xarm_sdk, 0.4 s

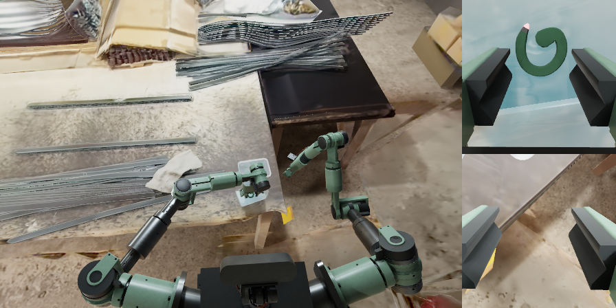R 544 -253 132, 20 22 -95, 73 -68 0, 48. L 473 -61 25, 10 2 -99, 10 -99 -1, 41. Camera -117 48 1321, 55 -1 -84, -6 -100 -2
right.set_servo_cartesian([544.2, -253.3, 132.2, 180.0, -17.5, 47.2])
right.set_gripper_position(536)
left.set_servo_cartesian([472.9, -61.3, 24.7, -179.5, -5.9, 5.8])
left.set_gripper_position(462)

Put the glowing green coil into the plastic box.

right.set_servo_cartesian([544.2, -253.4, 131.9, 180.0, -17.5, 47.2])
right.set_gripper_position(544)
left.set_servo_cartesian([472.8, -61.3, 29.8, -179.4, -5.8, 5.7])
left.set_gripper_position(499)
